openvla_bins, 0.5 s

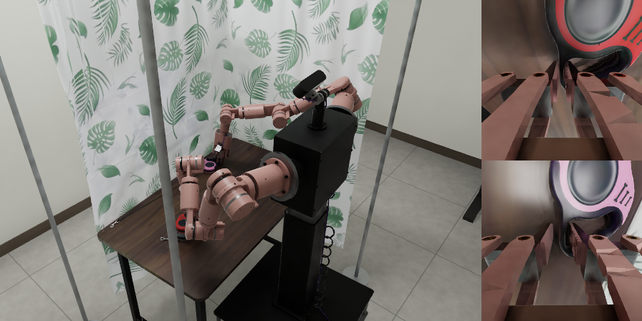R -112 6 2245, -15 77 62, -89 -38 26, 21. L -182 257 1811, 15 74 65, -69 -40 61, 7. Camera 1295, 0 -83 -56

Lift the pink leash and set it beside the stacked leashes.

127 127 128 128 127 128 0 128 128 128 128 127 130 73
